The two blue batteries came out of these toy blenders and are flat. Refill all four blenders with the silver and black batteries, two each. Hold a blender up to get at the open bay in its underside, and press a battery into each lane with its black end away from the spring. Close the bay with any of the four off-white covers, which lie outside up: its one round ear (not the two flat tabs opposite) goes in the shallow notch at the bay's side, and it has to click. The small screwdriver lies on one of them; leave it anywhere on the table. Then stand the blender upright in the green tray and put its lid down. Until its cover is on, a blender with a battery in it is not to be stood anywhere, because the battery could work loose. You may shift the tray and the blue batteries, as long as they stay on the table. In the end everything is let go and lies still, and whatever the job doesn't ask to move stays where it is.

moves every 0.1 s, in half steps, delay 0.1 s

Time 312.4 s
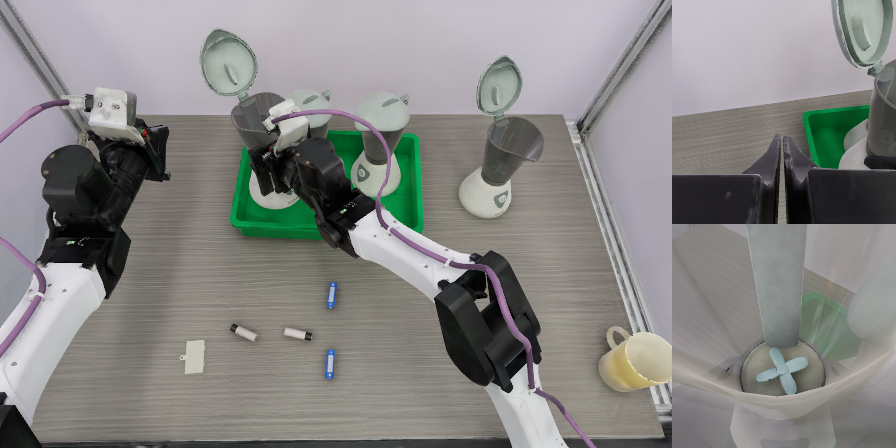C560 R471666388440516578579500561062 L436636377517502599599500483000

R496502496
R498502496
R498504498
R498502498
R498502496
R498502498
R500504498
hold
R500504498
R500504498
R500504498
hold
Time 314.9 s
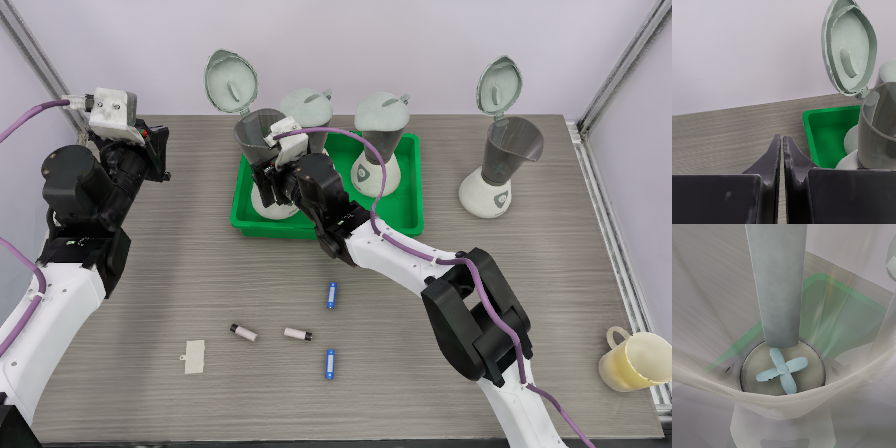C560 R471679388439518577578500562062 L436636377517502599599500483000

R506548496 L456492551506492498500
R506540498 L451474569514494497500
R506538496 L463450564520496497500
R506542496 L454428551524496498500
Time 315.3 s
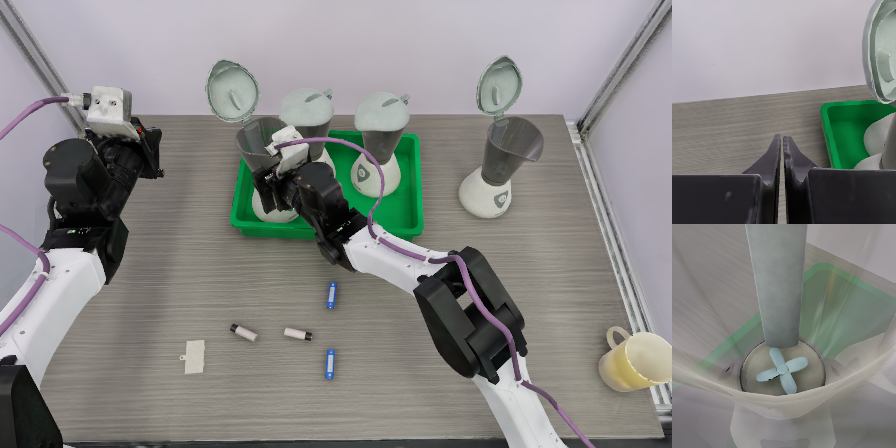C560 R470681388438516577578500562062 L428644385511506599599499489000

R508546495 L445418536526492498500
R508548495 L440414532526492498500
R508548495 L435424538524488500500
R510548495 L441438544520488499500
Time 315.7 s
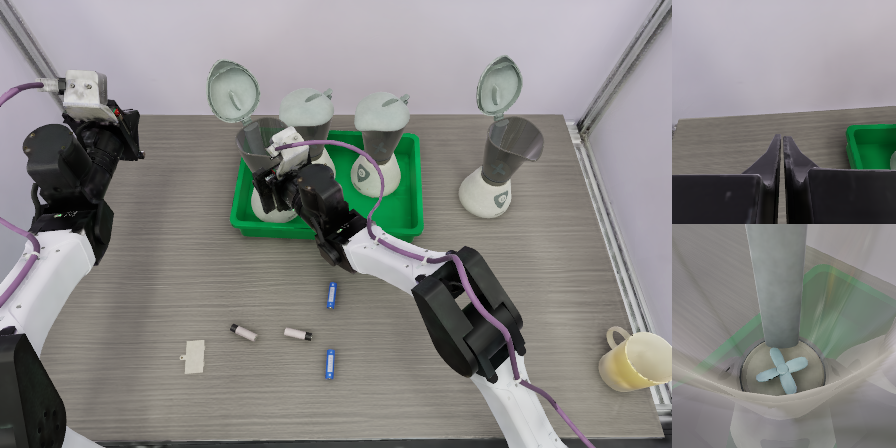C560 R470681389438515577578500562062 L418639390505500600600500495000

R510544495496504498529 L491454537514496499500
R509540493496504498529 L538468527510502499500
R509540493496504498527 L567474515508508499500
R519544483494504496500 L587476514506510498500
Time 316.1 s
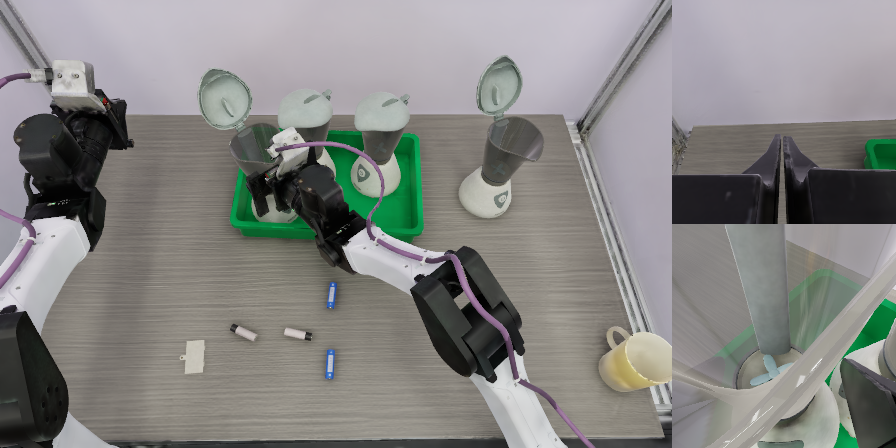C560 R470679389438511577578500563089 L417639394504499600600500496000

R528552474491504491500 L595484515504512500500
R532556466487504489500 L583488516502508500500
R543540453487504489500 L581492522502508500500
R548508447492504493500 L574490527502506500500
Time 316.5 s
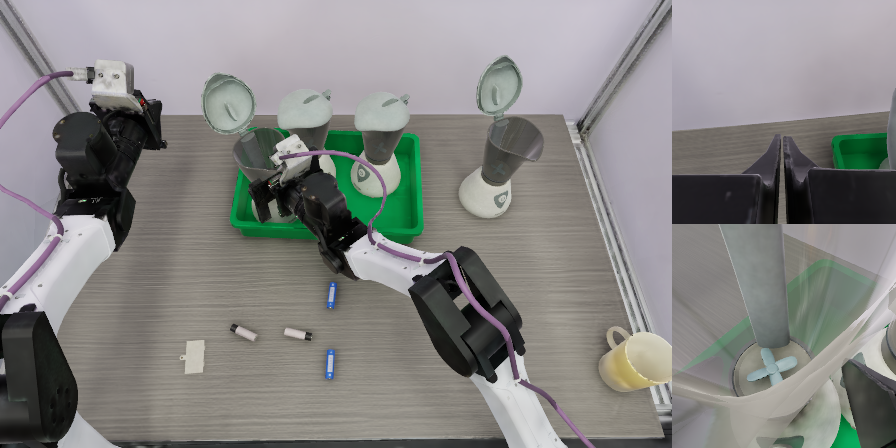C560 R472685386438514577578500563089 L432642395512501599599500488000

R550490445494504496500 L568484529502506500500
R539486459 L552478524
R535500460496504496500 L538474527
R537520460492504493500 L526470528506500500500
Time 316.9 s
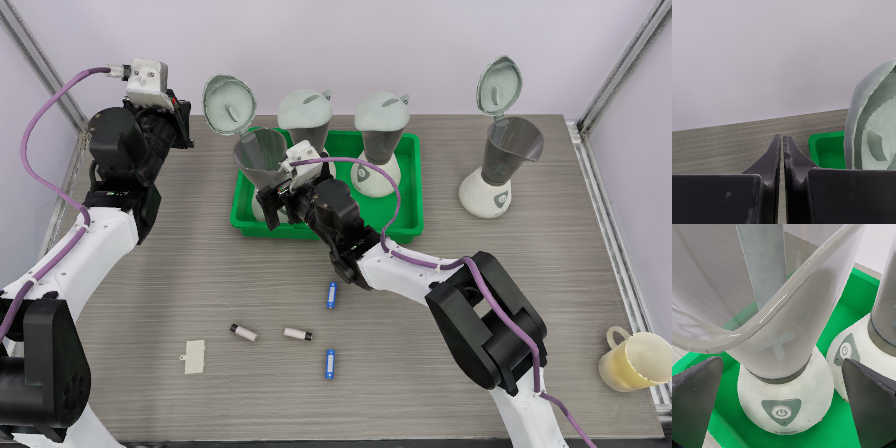C560 R476677381438510577578500563089 L440644399516504599599499484000

R539536457489504491500 L524472532
R535534460489504491500 L524474528
R532526466490504493500 L524474524504502500500
R530522468492504493500 L523472522
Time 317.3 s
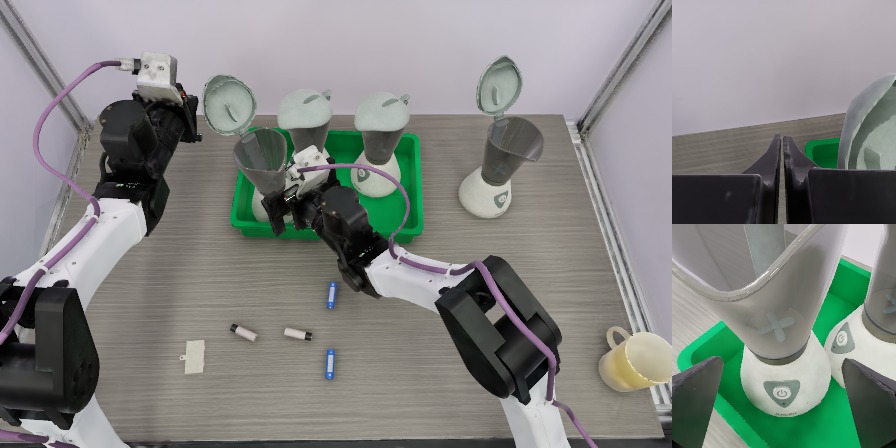C560 R479677377438512577578500563089 L442645403516504599599499484000

R528524468490504493500 L521468520
R528528468491504491500 L521470520
R528530470491504491500 L523472520
R526534472491504491500 L521472516
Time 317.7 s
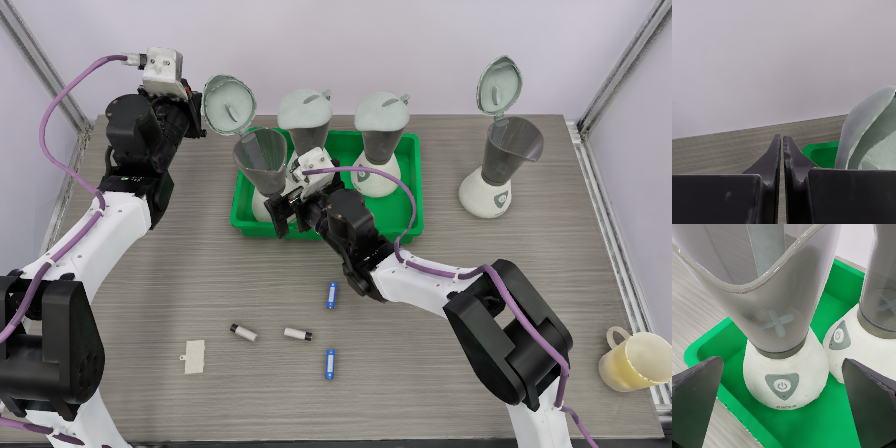C560 R481675375437511577578500563089 L444645405516504599599499484000

R522536477489504491500 L515470511
R520538479489504491500 L514468507506500500500
R519540481489504491500 L512464505506500500500
R519540481489504491500 L512464505508500501500
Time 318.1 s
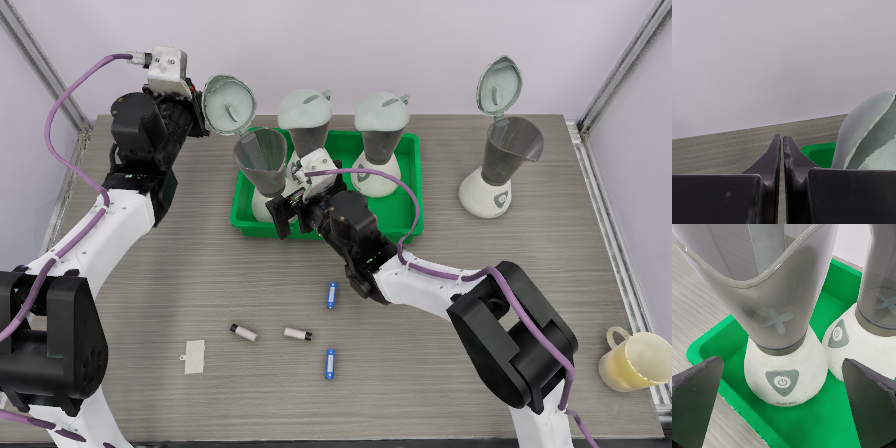C560 R481675375437510577578500563089 L444646406517505598599499483000

R519540481489504491500 L512466505508500501500
R515536483491504491500 L510468505508500501500
R511528489492504493500 L506478502
R505520492494502496500 L502488502
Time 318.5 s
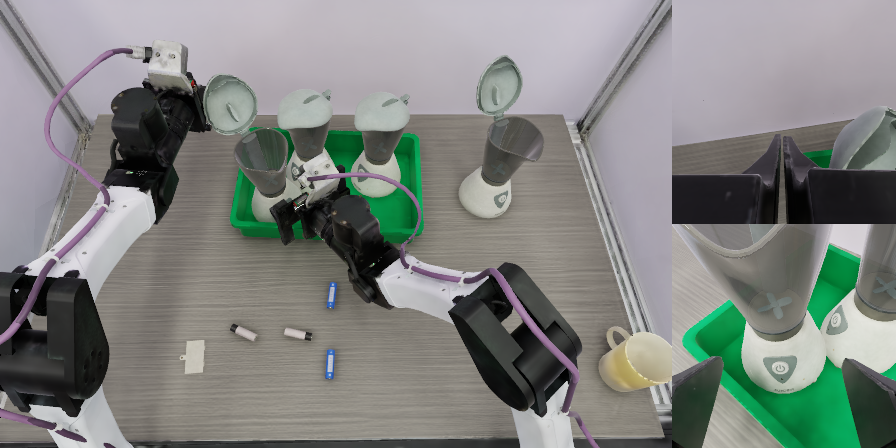C560 R483678373439514578579500562089 L446642406517502599599500483000

R500512494
R498506496
R498502496
R498500498
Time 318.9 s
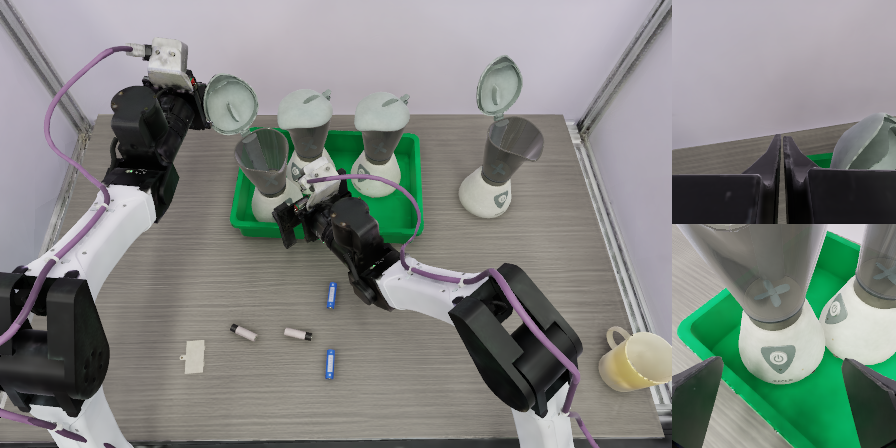C560 R484680372440516578579500561089 L446642406516502599599500484000

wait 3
R490506505514498501500
R479514509528496502500
R462516529530494502500
R451530547526496500500
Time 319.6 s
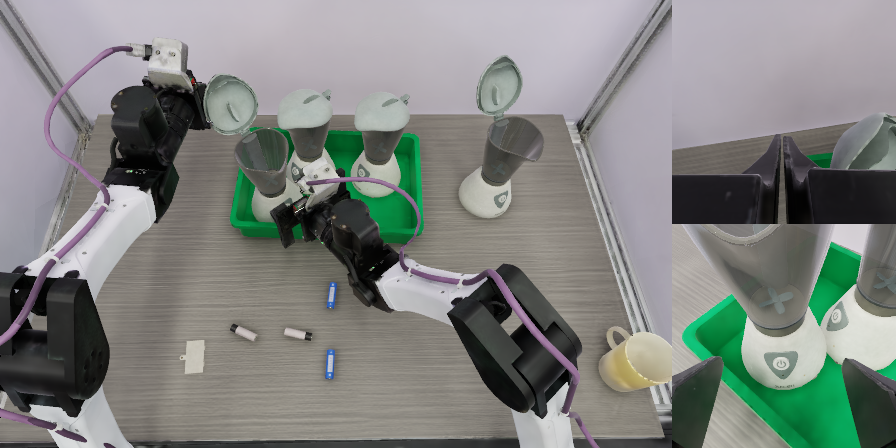C560 R482678373438509578578498562089 L446642406516502599599500484000

R459536545516498495500
R458512549514498499500
R463490545512498501500
R461488547510498503500
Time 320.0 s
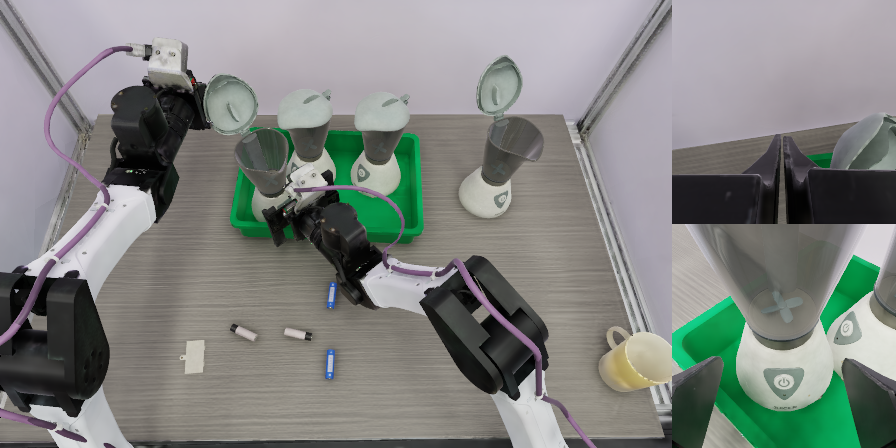C560 R477681378438506578578494562089 L446642406516502599599500484000

R465508542506498498500
R476532528500498494500
R480544525499498492500
R482542523499498492500
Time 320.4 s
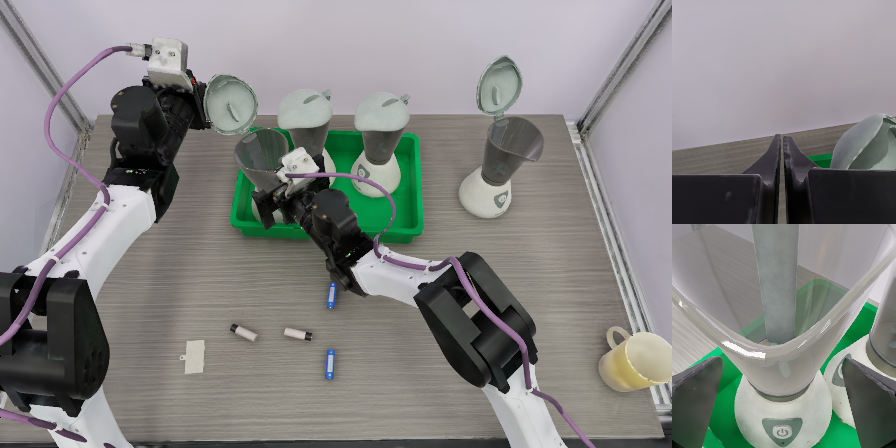C560 R473678382438502578578494562089 L446642406516502599599500484000

R480532525498498494500
R480528525500498494500
R480528525500498494500
R480530525500498494500
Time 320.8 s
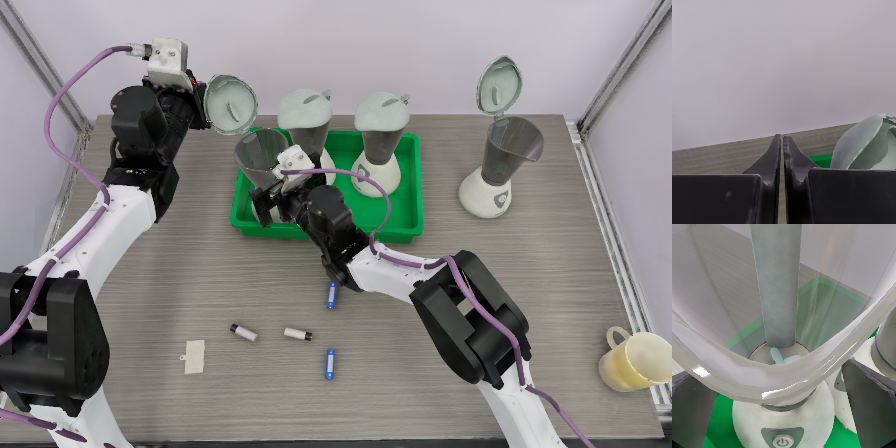C560 R471678385438502578578494562089 L446642406516502599599500484000

R484534521498498494500
R489536515498498494500
R491534511498498494500
R491532511
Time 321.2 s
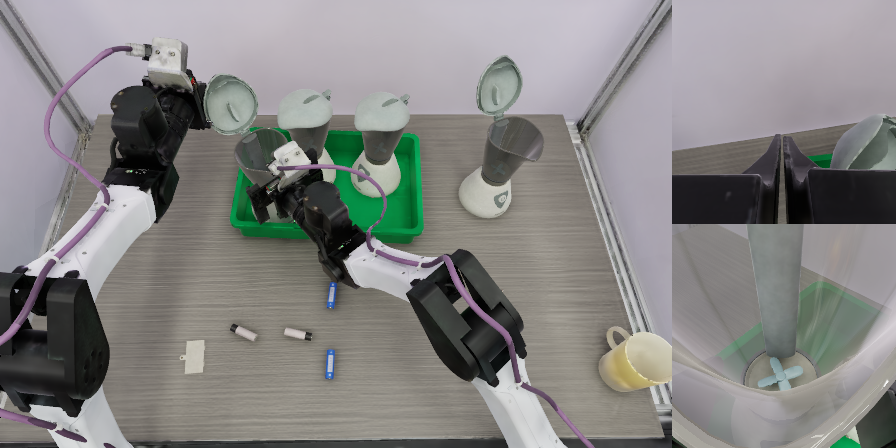C560 R471679386438503578578494562089 L446642406516502599599500484000

R491530511
R491530511
R493528510
R498522504
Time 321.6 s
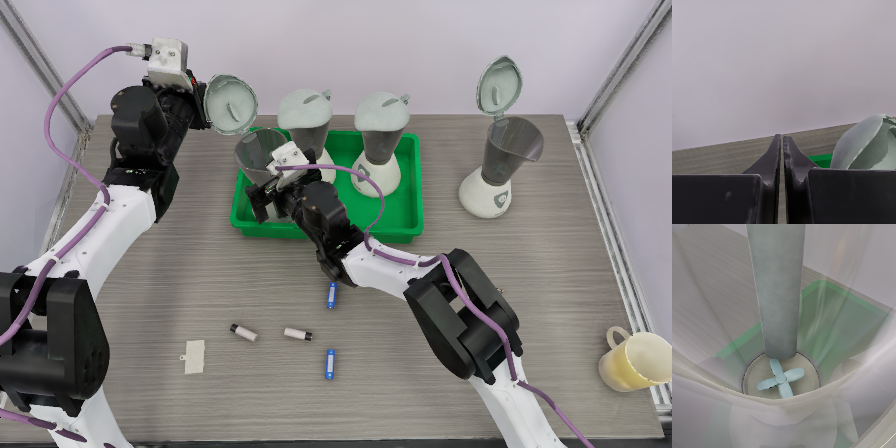C560 R470682387438504578578493562089 L446642406516502599599500484000

R500506502
R500490502
R500486502
R500490502
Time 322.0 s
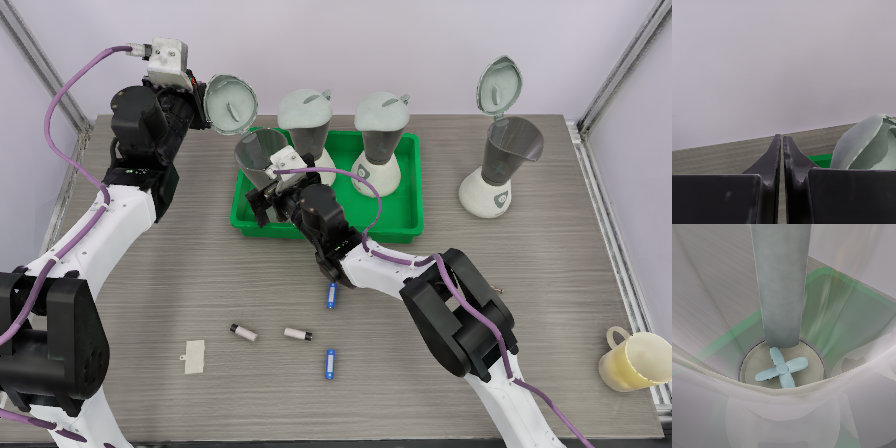C560 R469684387438506578578492563089 L446642406516502599599500484000

R502492502
R502492502
R502492502
R502492500
R502494502
R502494500
R500494500
R500494500
R500494500
R500494500
R500494500
R500494500
R500494500
R500494500502500500460
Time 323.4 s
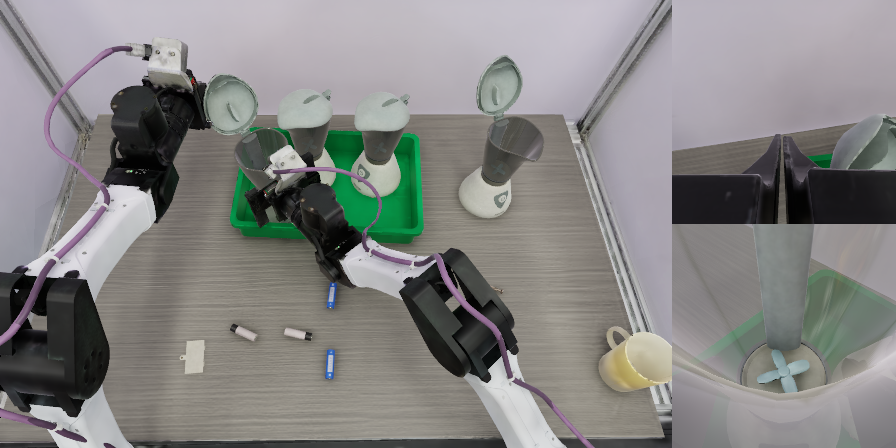C560 R469684387437506578577492563089 L446642406516501599599500484000

R500494500502500500460
R502494500502500500460
R500496500502500500460
R500496500502500500460
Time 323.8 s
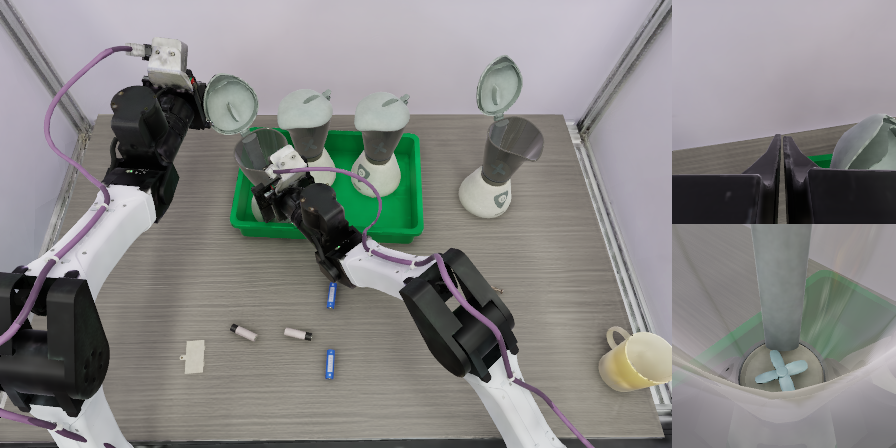C560 R469684387438505578578492563062 L445642406516501599599500484000

R500496500502500500460
R500490500498500502490
R500482500496500504490
R498478500492500505490
R498474498487500507490
R496478498487500509490
R496478498487500509490
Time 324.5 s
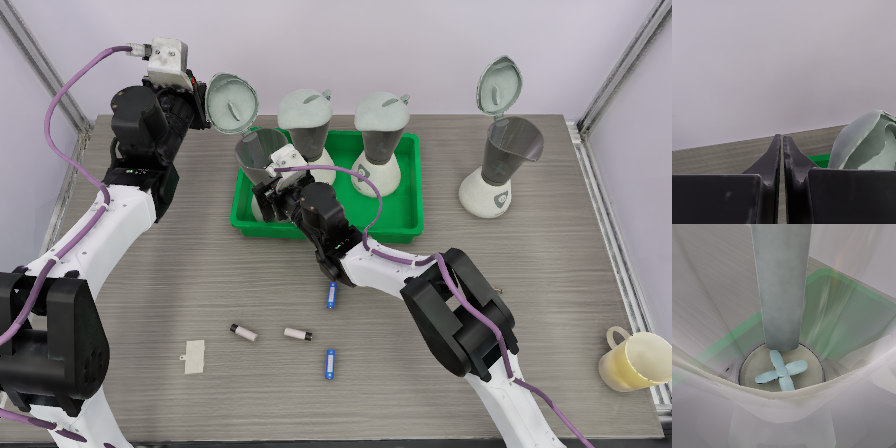C560 R470684387438507578578495562062 L446642406516501599599500484000

R496482498491500507490
R496488496494500506490
R494488496494498504490
R494494496496498504490
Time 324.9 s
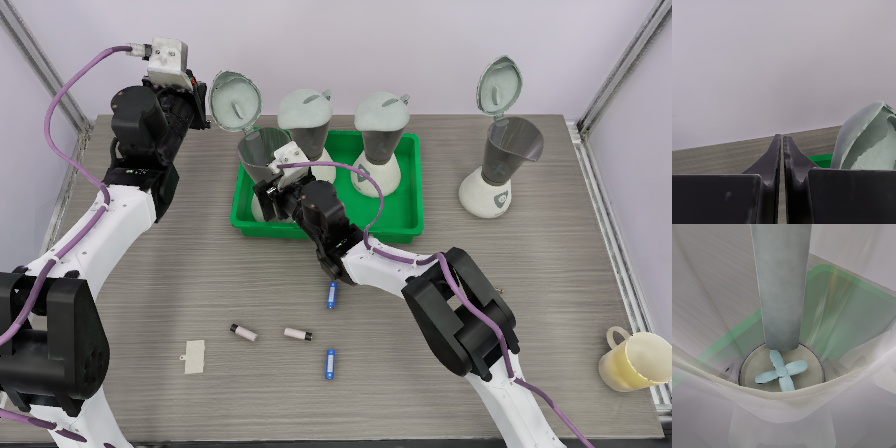C560 R470684387438507578578497562062 L446642406516501599599500484000

R494498496496498504490
R494498496496498504490
R494502496496498504490
R494506496496498504490
R494506496496498504490
R494506496
R494506496
R494506496
R494504496
R496504498
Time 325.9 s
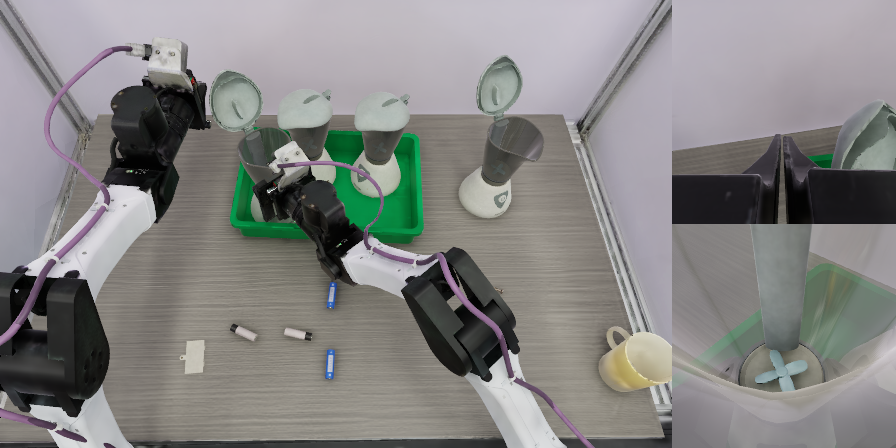C560 R470684387438508578578499562062 L446642406516501599599500484000

R498504498
R498504498
R498504500
hold
R498504498
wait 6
R498502500500500500528
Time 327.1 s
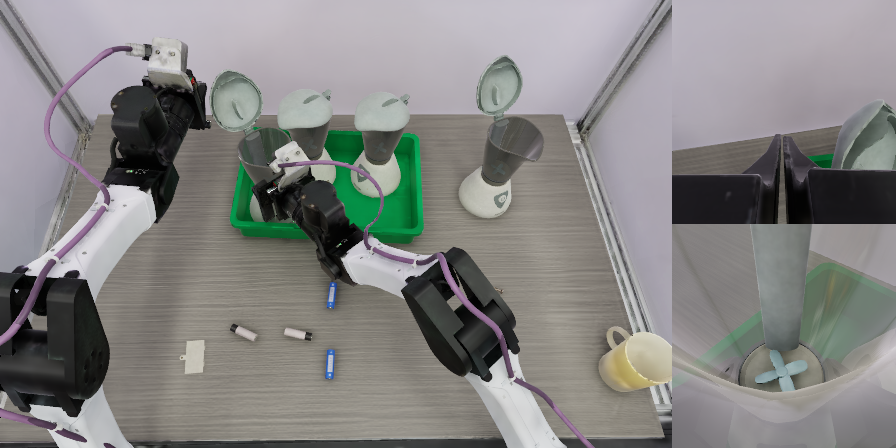C560 R470684387438508578578499563062 L446642406516501599599500484000

R500504500500500500528
R500502500500500500527
R500508500
R502514500
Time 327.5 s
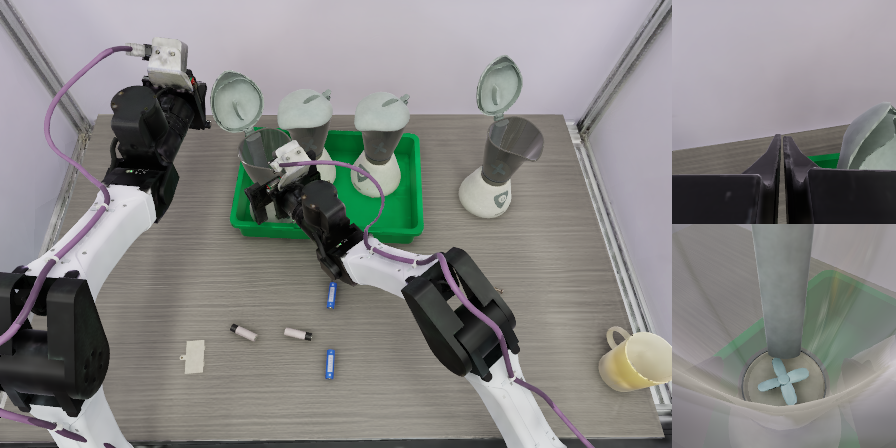C560 R469683387437505577578500563089 L446642406516501599599500484000

R502514500496502496500
R502514500496502496500
R513510489496502496500
R522506475
R537500457
R548486445
R546454449
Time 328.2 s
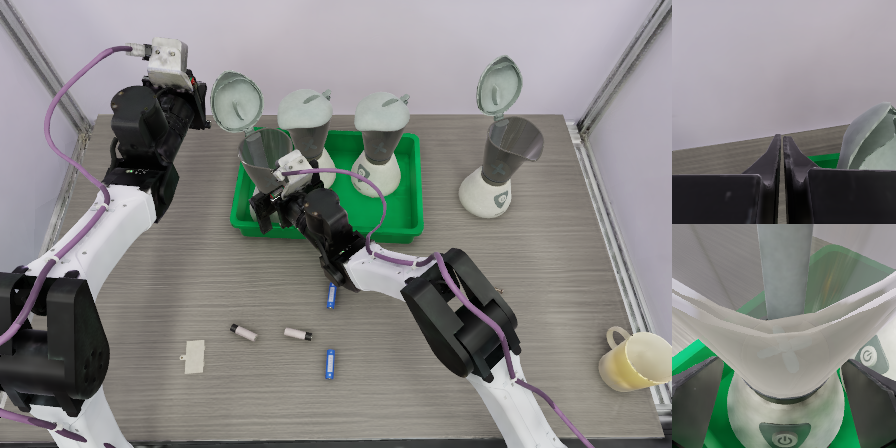C560 R473690382437512577577500563089 L446642406516501599599500484000

R539436459508502505500
R532438466510502507500
R528442470510502505500
R526448474510502505500
